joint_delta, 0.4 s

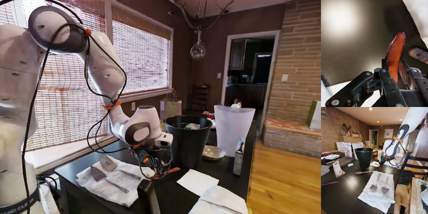R joints -28 16 10 -144 -15 172 9, 498 -141 81, 20 -6 -98, 24 97 -1, 25. Camera 19 -610 556, 69 69 -21, 71 -71 1

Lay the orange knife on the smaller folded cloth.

R350506591536567484334476
